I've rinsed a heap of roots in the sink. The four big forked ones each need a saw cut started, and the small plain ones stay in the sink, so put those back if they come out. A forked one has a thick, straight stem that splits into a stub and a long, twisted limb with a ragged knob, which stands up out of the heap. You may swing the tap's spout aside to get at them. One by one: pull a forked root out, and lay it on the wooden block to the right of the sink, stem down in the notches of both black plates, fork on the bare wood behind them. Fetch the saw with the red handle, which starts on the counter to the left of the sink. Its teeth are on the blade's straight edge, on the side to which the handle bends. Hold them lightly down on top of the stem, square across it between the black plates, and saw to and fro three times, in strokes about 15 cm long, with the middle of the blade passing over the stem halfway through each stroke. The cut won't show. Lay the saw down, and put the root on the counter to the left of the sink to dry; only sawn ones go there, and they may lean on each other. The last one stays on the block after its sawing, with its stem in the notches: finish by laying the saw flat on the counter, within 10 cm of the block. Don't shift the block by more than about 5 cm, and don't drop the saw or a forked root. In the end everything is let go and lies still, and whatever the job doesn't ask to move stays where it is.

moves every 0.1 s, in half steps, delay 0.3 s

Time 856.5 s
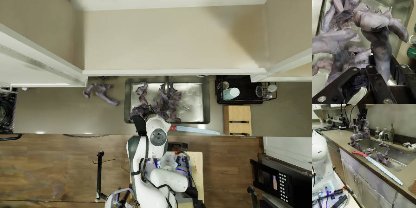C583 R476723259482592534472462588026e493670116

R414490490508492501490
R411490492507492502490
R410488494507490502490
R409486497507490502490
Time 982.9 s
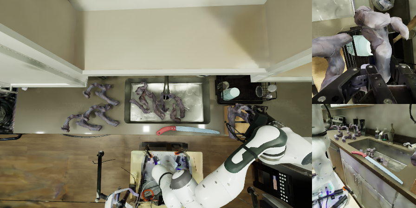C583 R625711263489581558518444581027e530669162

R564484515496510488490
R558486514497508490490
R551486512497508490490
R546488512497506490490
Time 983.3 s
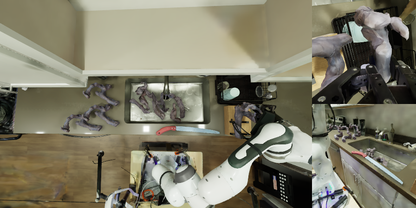C583 R634710264495582558520444581027e534672166

R540488511498506491490
R539488510498506491490
R539488510498506491490
R537488511498506491490
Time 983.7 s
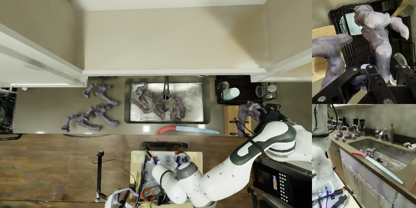C583 R639709265499582557521445580027e537674169

R532488510498504491490
R525490508499502493490
R519490508499502493490
R518490506499502493490
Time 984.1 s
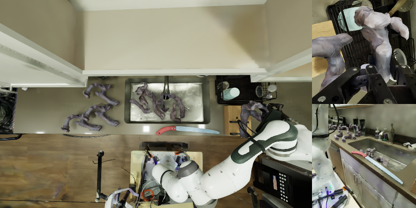C583 R642708266501582557522445580027e538675170

R516490507499502493490
R516490507498502494490
R512492505
R509496505
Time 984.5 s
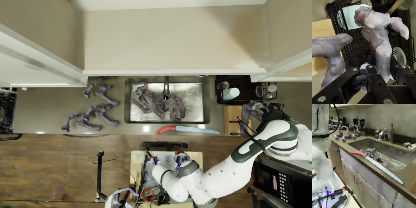C583 R643708266502582557522444580027e538675171

R505500503
hold
hold
hold
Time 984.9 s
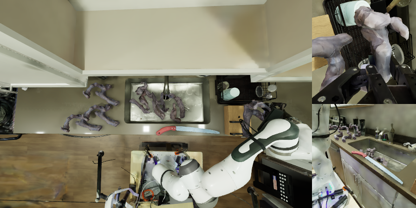C583 R645707266504583556521444580027e539676172

R496500498
R496500498
R496500498
R497524497
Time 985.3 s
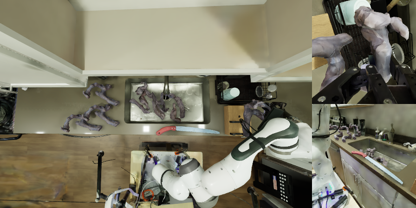C583 R645707267505583556521445581027e539676172

R497550497
R497568497500498503490
R495578497
R495572497
R493564498
R490554498504494499490
R489546499504494499490
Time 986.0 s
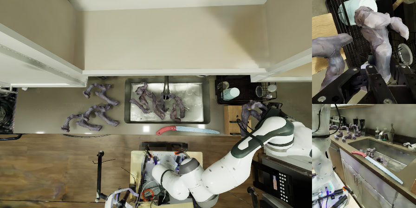C583 R646715267504584554524446581027e539676173

R489538499506494498490
R487526500506496498490
R486520501507496499490
R484518500507494499490
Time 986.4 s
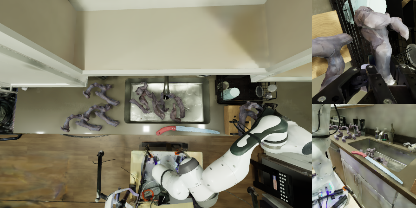C583 R647723266504585553524448582027e539676173

R484518500507494499490
R484520500507494499490
R483522501507494499490
R484516503508494501490
